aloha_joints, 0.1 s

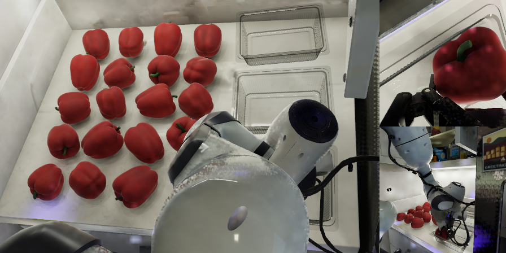R joints 33 -19 -69 -158 4 150 -3, 359 -159 42, 18 29 -94, 57 75 34, 76. Camera -34 -200 848, 57 18 -80, 1 -98 -21
[0.569, -0.327, -1.208, -2.755, 0.077, 2.623, -0.054, 0.87]

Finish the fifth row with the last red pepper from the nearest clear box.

[0.553, -0.344, -1.205, -2.780, 0.072, 2.655, -0.059, 0.41]
